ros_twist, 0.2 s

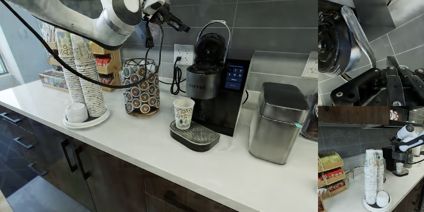R 804 -218 421, 83 -37 -41, 52 78 35, 0. Camera 167 -546 460, 71 52 -47, 58 -81 -2

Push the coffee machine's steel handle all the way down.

twist: {linear: {x: 0.085, y: -0.086, z: 0.005}, angular: {x: 0.02, y: -0.01, z: -0.03}}
gripper: {position: 0.000}
